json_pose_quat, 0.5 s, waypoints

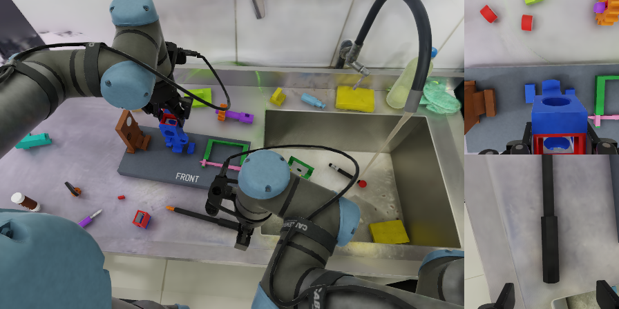R 268 21 306, 2 11 -99, 98 -20 0, 80. L 493 227 406, -1 -1 -100, -10 -99 1, 45. Camera 73 10 1020, 47 8 -88, 9 -100 -4
{"right": {"position": [0.268, 0.021, 0.306], "rotation": [0.033, -0.773, -0.632, -0.043], "gripper": 0.080}, "left": {"position": [0.493, 0.227, 0.406], "rotation": [0.003, 0.999, -0.051, -0.005], "gripper": 0.045}}

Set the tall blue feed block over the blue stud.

{"right": {"position": [0.269, 0.022, 0.307], "rotation": [0.034, -0.773, -0.632, -0.042]}, "left": {"position": [0.495, 0.227, 0.398], "rotation": [0.003, 0.999, -0.051, -0.004], "gripper": 0.005}}
